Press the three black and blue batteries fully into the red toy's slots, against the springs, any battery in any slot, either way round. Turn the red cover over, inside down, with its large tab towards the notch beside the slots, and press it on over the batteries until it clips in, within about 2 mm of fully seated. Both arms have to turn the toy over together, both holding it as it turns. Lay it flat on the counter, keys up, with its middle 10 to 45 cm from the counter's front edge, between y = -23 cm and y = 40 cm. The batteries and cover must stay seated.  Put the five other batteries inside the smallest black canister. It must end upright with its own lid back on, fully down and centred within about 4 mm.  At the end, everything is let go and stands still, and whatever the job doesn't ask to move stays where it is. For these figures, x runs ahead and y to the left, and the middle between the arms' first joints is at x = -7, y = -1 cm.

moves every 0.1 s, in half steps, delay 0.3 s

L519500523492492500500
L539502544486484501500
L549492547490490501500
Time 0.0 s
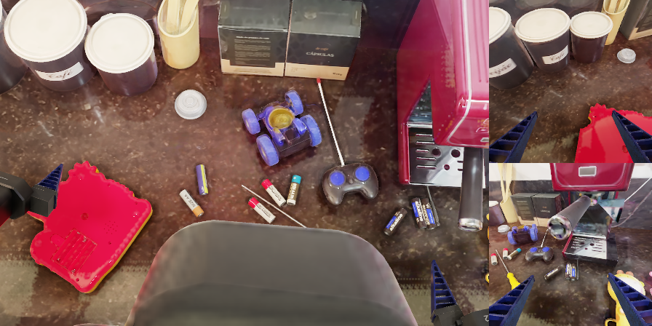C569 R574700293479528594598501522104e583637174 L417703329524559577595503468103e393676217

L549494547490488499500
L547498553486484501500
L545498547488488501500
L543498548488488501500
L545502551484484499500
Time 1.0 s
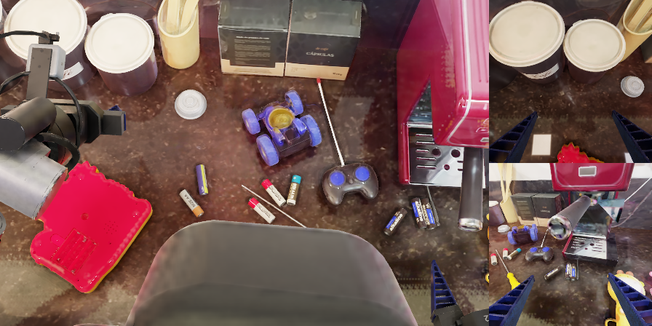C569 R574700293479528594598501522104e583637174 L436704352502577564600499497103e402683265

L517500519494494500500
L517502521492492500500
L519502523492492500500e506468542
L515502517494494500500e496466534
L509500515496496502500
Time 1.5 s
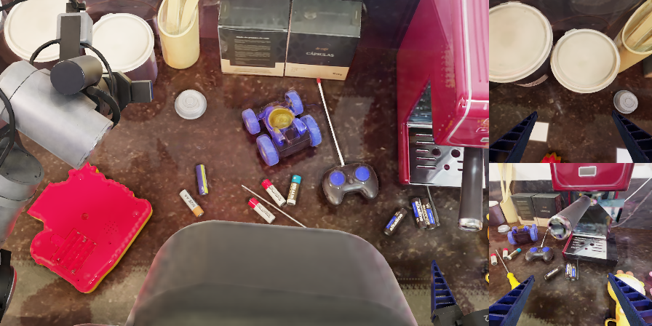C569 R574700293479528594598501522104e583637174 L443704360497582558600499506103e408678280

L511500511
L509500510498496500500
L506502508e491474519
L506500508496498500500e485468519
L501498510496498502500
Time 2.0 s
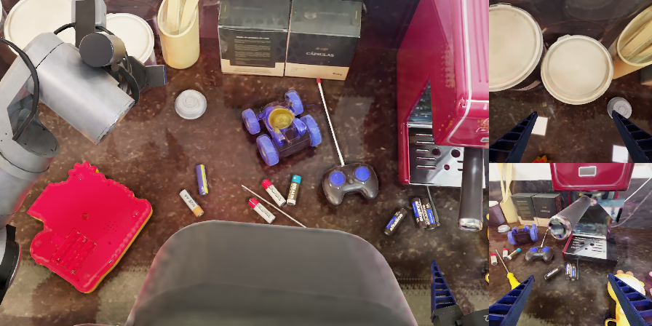C569 R574700293479528594598501522104e583637174 L446704363494584555599500511103e410672286

L504500508
L504502502
Le492488506
Le492488504
L496500502
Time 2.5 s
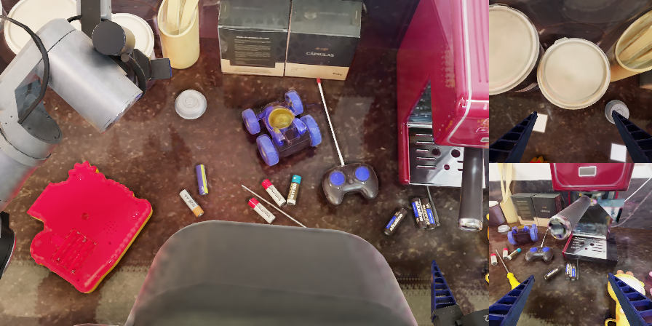C569 R574700293479528594598501522104e583637174 L447704365494585553599500512103e409669289

hold
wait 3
L499510516
L498518528
L498516526
L497512522500498500500e497482510
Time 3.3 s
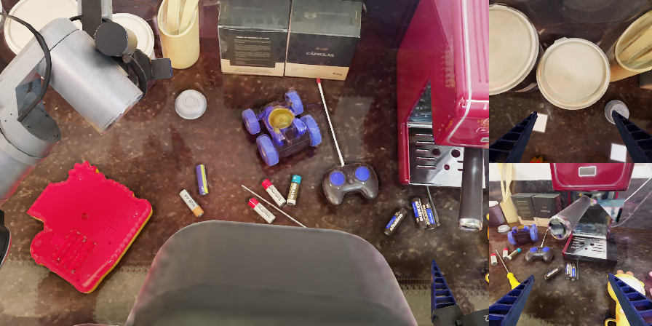C569 R574700293479528594598501522104e583637174 L447705366494585553599500512103e409667290

L497508520e493478512
L493506516
L497506512
L499504512
L501502512
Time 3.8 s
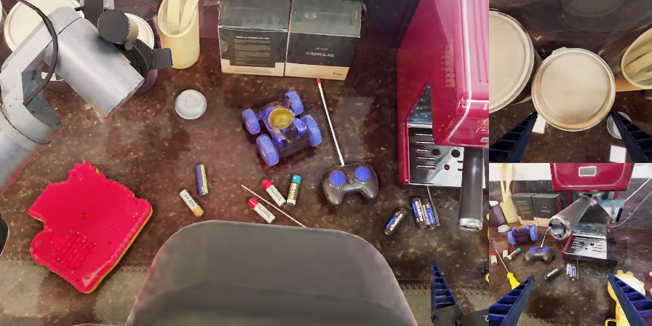C569 R574700293479528594598501522104e583637174 L447708372493585553599500513103e409665292

L501500510e496484508
L499500510e494482508
L495500512
L498502506
hold
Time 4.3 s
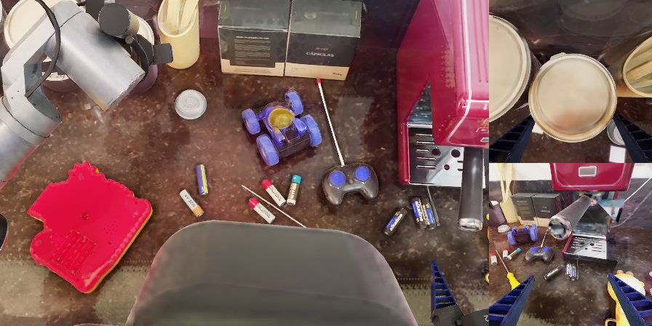C569 R574700293479528594598501522104e583637174 L446709374494585553599500513103e409663293

hold
hold
L502498500500500500494
L502498500500500500494
L500500500500500500488
L500500500500500500494
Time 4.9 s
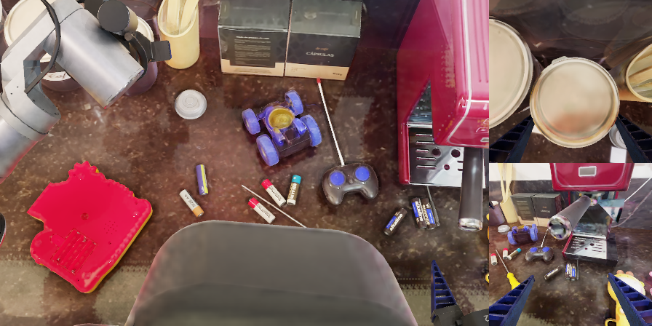C569 R574700293479528594598501522104e583637174 L446709375493585553599500513102e409662293

L500500500500500500494
L500500500500500500494
L500500500500500500504
hold
hold
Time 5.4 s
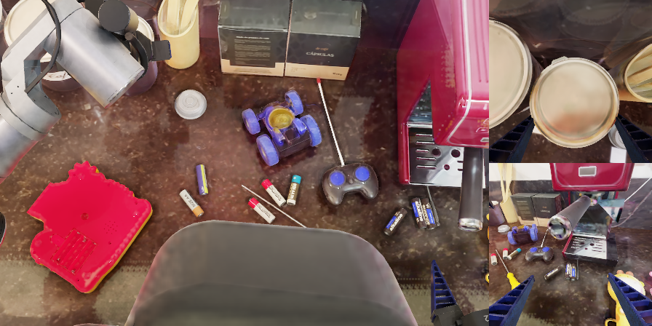C569 R574700293479528594598501522104e583637174 L446709375493585553599500513101e409662294

L500496500
L500490500
L502486498
L502484496
L507486484
L512486473e488488501
L511476475e484480503
L505464482
L505452488
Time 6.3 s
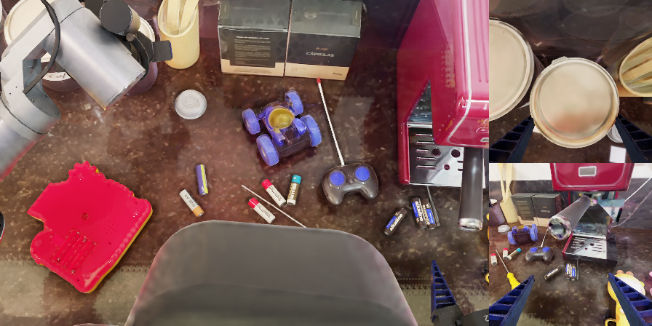C569 R574700293479528594598501522104e583637174 L448706371494585552599499514101e408661294

L503450488
L472466496e466464498
L442488501e445464481
L432498504
L438502500
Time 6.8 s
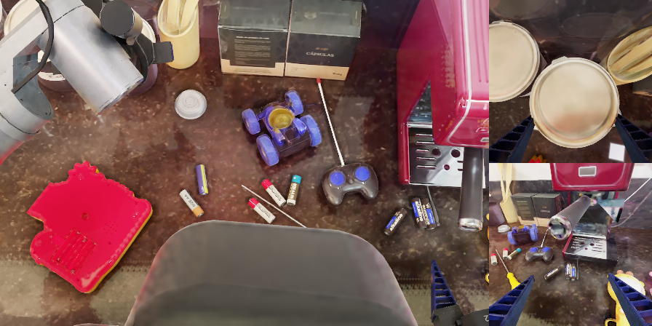C569 R574700293479528594598501522104e583637174 L447697368494585552599499513101e404656294

L432498500
L436500502
L448500501
L454502501e473482480
L458502501e477484483
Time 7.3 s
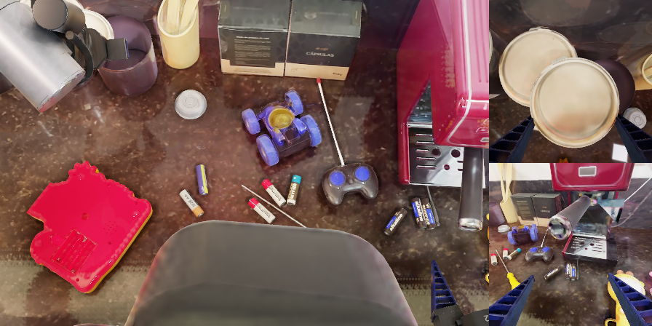C569 R574700293479528594598501522104e583637174 L430697368493585553599500513101e393651288

L466504500
L474504500
L480500501
L488506501
L494510500
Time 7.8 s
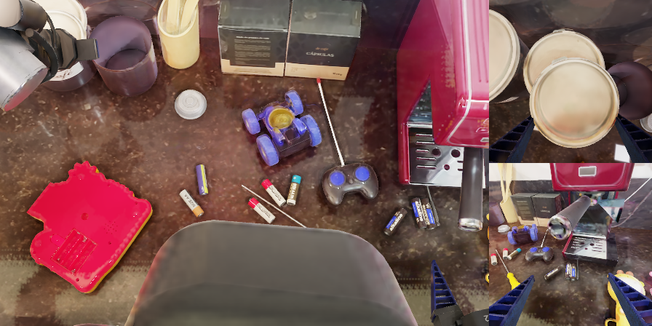C569 R574700293479528594598501522104e583637174 L421697368493585553599500513101e388649283

L494512500
L494510500
L496512500
L496512500
L498510500
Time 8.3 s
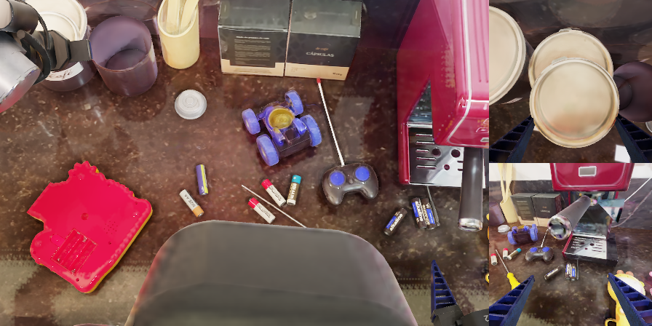C569 R574700293479528594598501522104e583637174 L419699368493585553599500513101e387649282

L498506500
hold
hold
hold
L498504500
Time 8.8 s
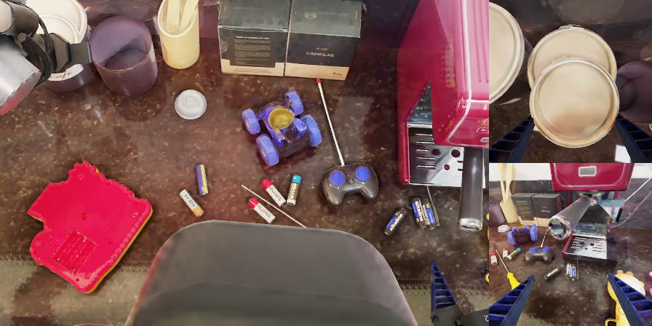C569 R574700293479528594598501522104e583637174 L419701369493585553599500513101e386650282

L498506500
L500508498
L500508498
L500508500
L500506500
L500506500
L500508500
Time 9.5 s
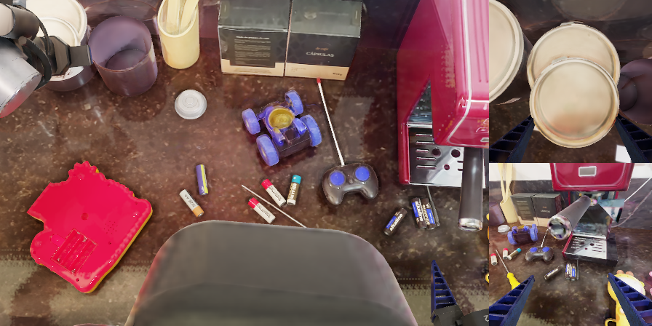C569 R574700293479528594598501522104e583637174 L419702368493585553599500513101e386650281

L500500500
L500500500
hold
hold
hold
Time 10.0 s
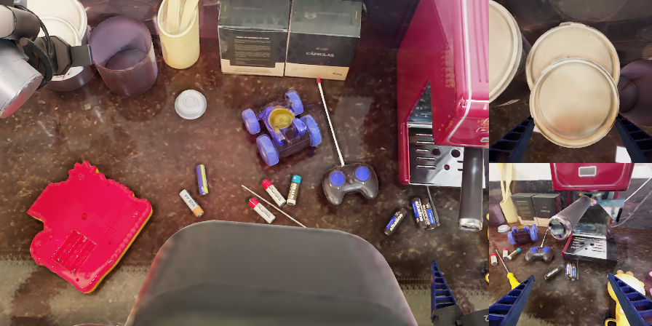C569 R574700293479528594598501522104e583637174 L419702369493585553599500513101e387650281

hold
L500500500500500500514
hold
hold
hold
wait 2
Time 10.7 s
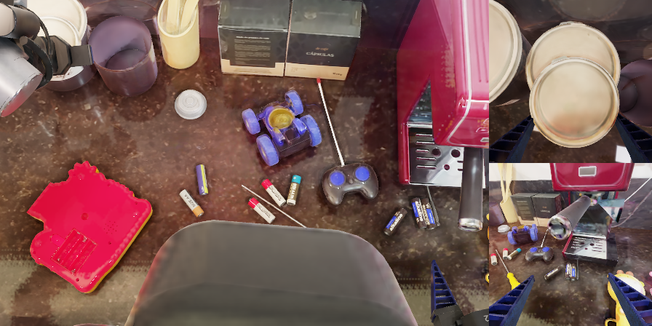C569 R574700293479528594598501522104e583637174 L419703369493585553599500513103e386650281

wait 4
L504482474
L509466447
L527468442496496498494
L541482443492490496494
L540486462494492496488
L546492465490492495488
L556496461486486493488
L562496458486484493488e528480538
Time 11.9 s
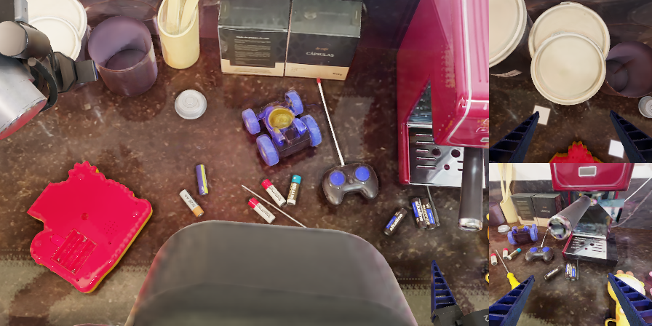C569 R574700293479528594598501522104e583637174 L425697356492587548598498520094e386648281

L539496476492492496488e509466523
L533494478492492498488
L548496465486486495488
L562496458484484493488
L537496476492490496488e513474519
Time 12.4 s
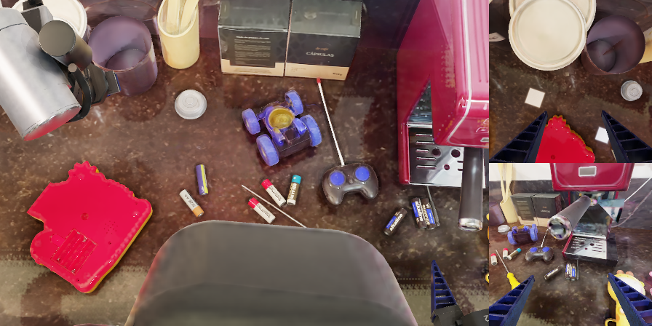C569 R574700293479528594598501522104e583637174 L436697347491593537595496532071e391645288

L537498476492492496488e511466519
L542496467488486495488
L560498458484484493488
L535498476492490496488
L537498476492490496488e515472517
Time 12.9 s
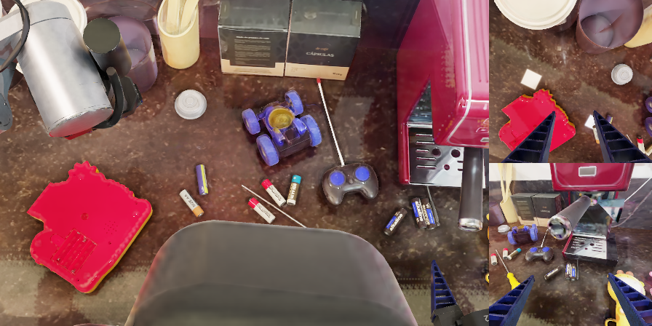C569 R574700293479528594598501522104e583637174 L449696338493597524590495544048e397642295

L548496465486484495492e521466521
L554494463486484495500
L535498476492490496500
L535504476490490497500
L548506465486484495500e521480515
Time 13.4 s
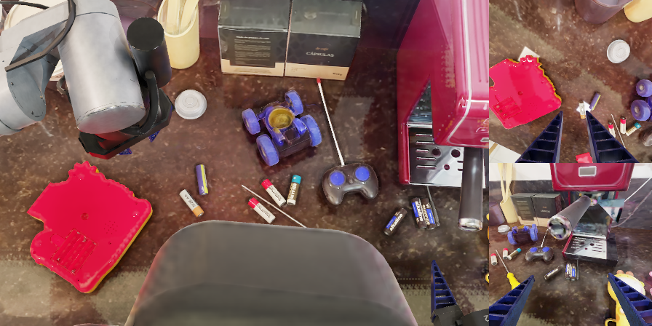C569 R574700293479528594598501522104e583637174 L462696329496599512582497557032e404640300

L550506463488486493500e519472513
L527532482494492496500
L515558489496496498500
L509560487494496500500
L504550494e498496500
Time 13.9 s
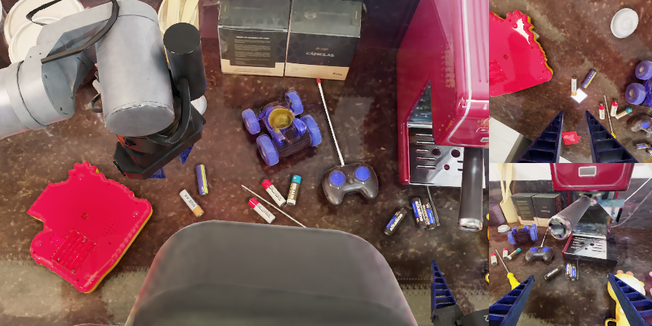C569 R574700293479528594598501522104e583637174 L472699322500600503576498565032e410639303

L500542498e494486500
L494534502
L498528502
L500524500
L500518498
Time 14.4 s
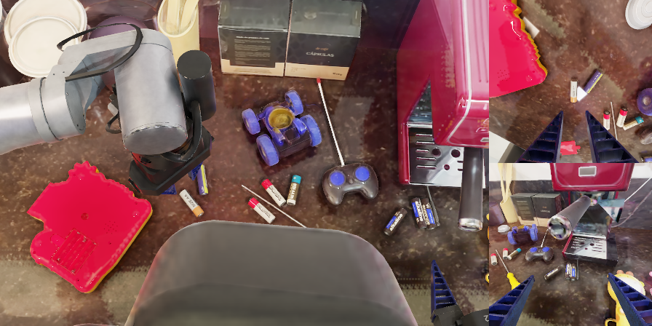C569 R574700293479528594598501522104e583637174 L473711321500600500575500566032e410641302

L500516498e498494500
L498514500e498490500
L496510502
L498508502
L500510502
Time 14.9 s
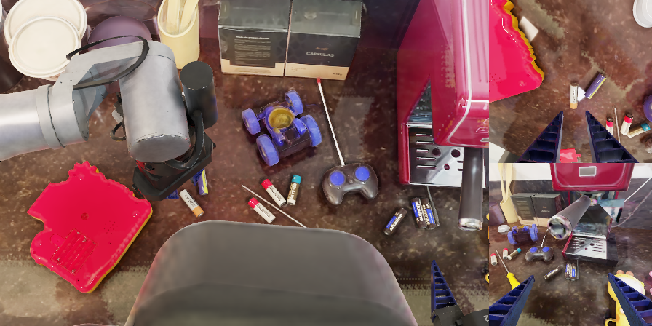C569 R574700293479528594598501522104e583637174 L473716320500600500575500566032e410642302

L500510500
L500506498
L498504500
hold
hold
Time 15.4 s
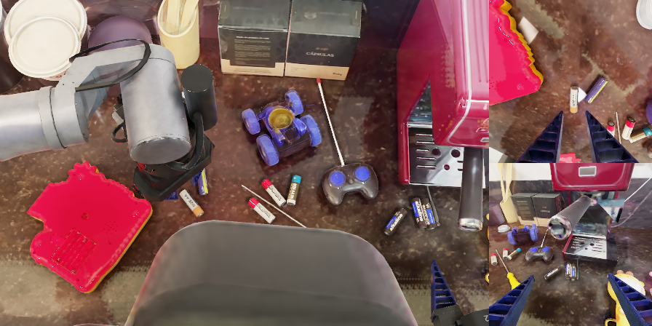C569 R574700293479528594598501522104e583637174 L473718321500600500575500566032e410642302

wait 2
L500504500
L502508498
L502510496500502500500
L502510496
L502510496
L504510496
L504510496500502500500
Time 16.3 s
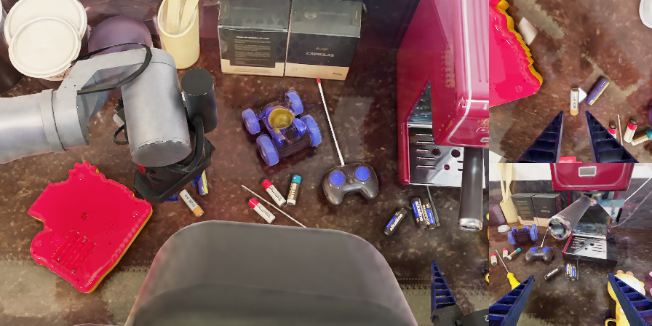C569 R574700293479528594598501522104e583637174 L473720320500600500575500566032e410643302

L502508496
L502508496
L502510496500502500500
L504510496
L502508496
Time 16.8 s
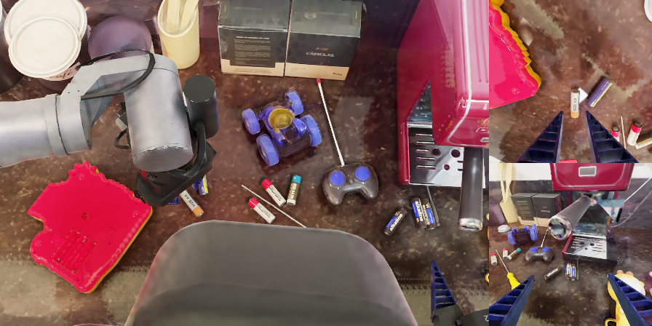C569 R574700293479528594598501522104e583637174 L473722320500600500576500565032e410644302

L502508496500502500500
L502510496
L504512496
L502510496500502498500
L502508498
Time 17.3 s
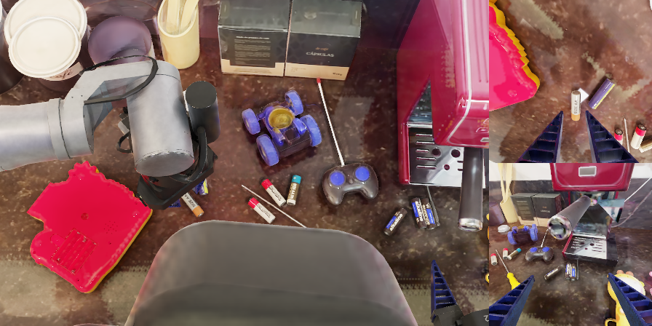C569 R574700293479528594598501522104e583637174 L473724319500600501577500564032e411645302

L502508498
L502510496500502500500
L502510496
L502510498
L502510500
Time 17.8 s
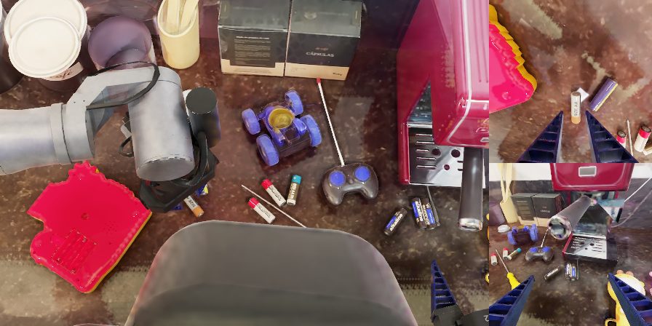C569 R574700293479528594598501522104e583637174 L474726318500600501577499563032e411646301

L500506498
L500506498
L500510500
L500508500
L500506500
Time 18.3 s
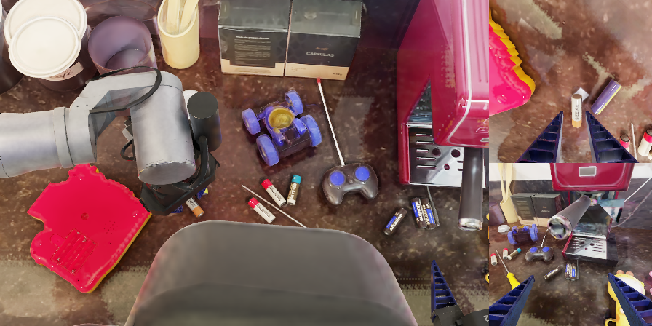C569 R574700293479528594598501522104e583637174 L474728318500600501578499563032e411648301

L502508500
L502508498
L502506498
L500506500
L500500500
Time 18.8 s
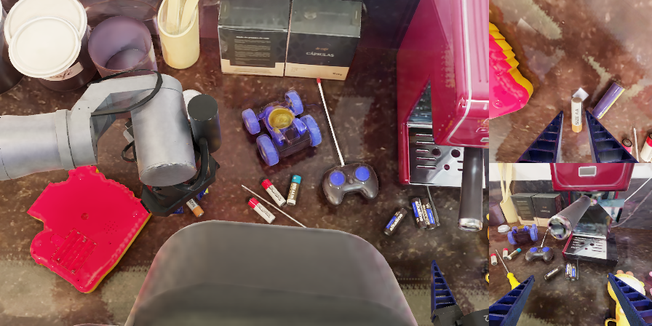C569 R574700293479528594598501522104e583637174 L474730318500600501578499563032e411648301

hold
L500498500
hold
L500496500
L500492500
L500494500500500500468
L502496500500500500468
L502496500500500500482
L500496500500500500488
L502496502502500500488
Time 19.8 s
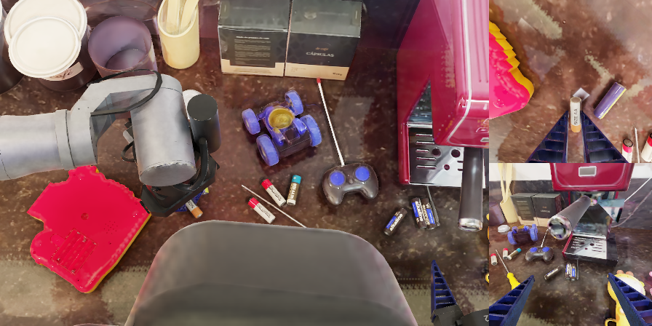C569 R574700293479528594598501522104e583637174 L474730318500600500578500563013e411648301

L500498500502500500488
hold
hold
hold
hold
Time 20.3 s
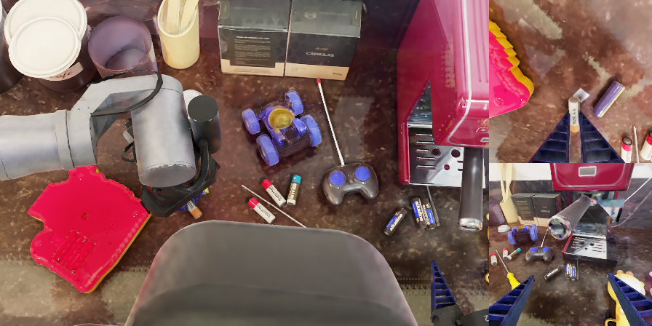C569 R574700293479528594598501522104e583637174 L474730318500600501578499563013e411647301

L500462500
L500426500
L497416524504494498490
L488426537504488498490
L477446551506480500490
L474462562508476500490
L474472560508476498490
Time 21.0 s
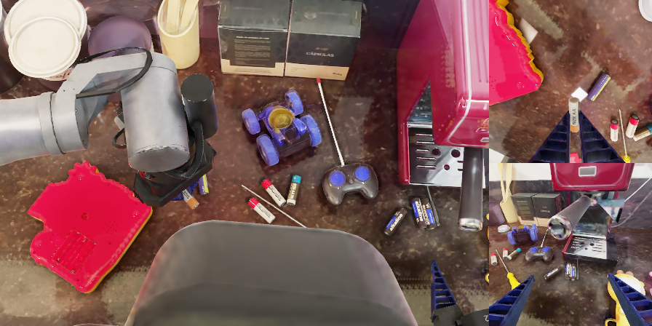C569 R574700293479528594598501522104e583637174 L472715321501600501575499566013e409641302

L474472562508476498490
L474472564506474498490
L474472564506474498490
L472472562508474498490
L472472564508474500490
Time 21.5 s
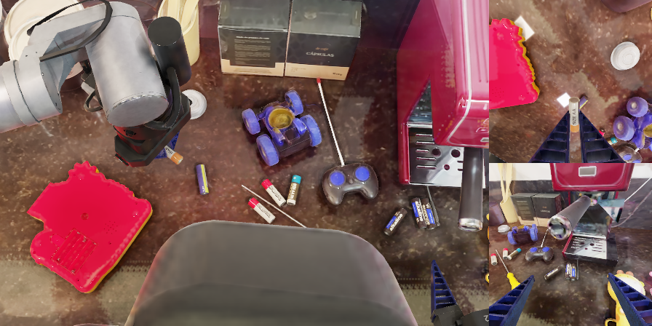C569 R574700293479528594598501522104e583637174 L466707336501600508559493580013e406636301

L472472564508476500490
L474472564508476498490
L472474564508474498490
L472476564508474498490
L474482564508474498490
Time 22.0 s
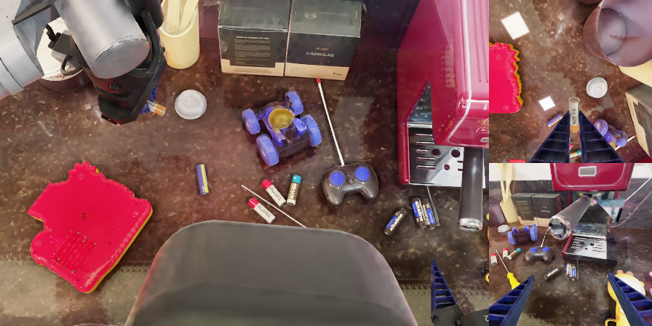C569 R574700293479528594598501522104e583637174 L458700352500599514540487591013e407632302

L472486566508474498490
L477490555506478498490
L475498558506478498490
L474506564508474498490
L477506547506480500490
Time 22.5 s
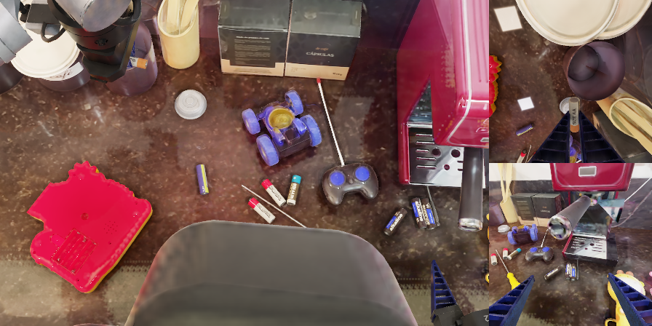C569 R574700293479528594598501522104e583637174 L451696367497598521519480596013e410631303

L486522535502488500490
L490536533502492498490
L489554525500494500490
L489564517
L496542506
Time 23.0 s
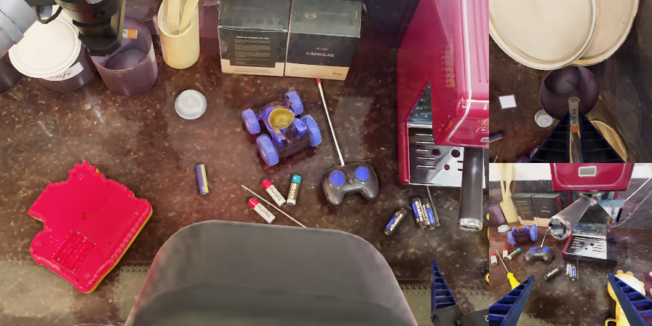C569 R574700293479528594598501522104e583637174 L447700379496597524505476597013e416632306

L494534506
L497538510
L496544506
L494526504
L496520504
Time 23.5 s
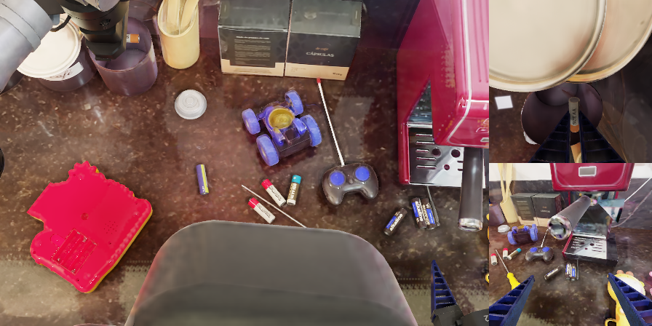C569 R574700293479528594598501522104e583637174 L446711383495597524504476597013e420637306

L496520504
L498524502
L496520504
L498516502
L496512502
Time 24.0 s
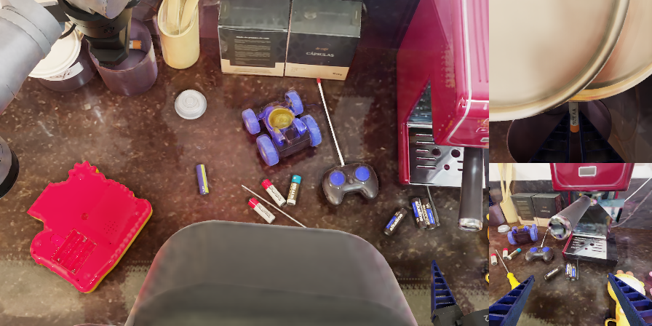C569 R574700293479528594598501522104e583637174 L445716384495597524503476597013e423640307

L498514502
L498514502
L498514502
L496510500
L498506500500500500514
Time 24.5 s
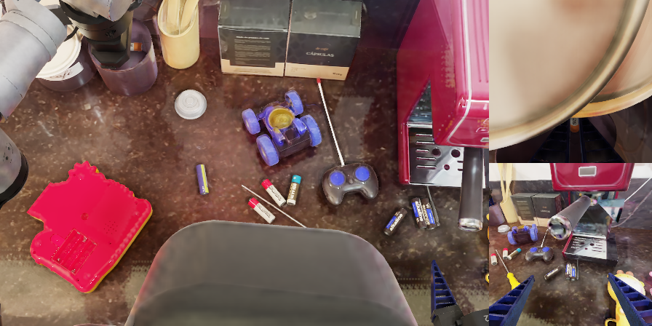C569 R574700293479528594598501522104e583637174 L445719385495597524503476597013e424641307

L498502500500500500509
L498502500500500500506
hold
hold
hold
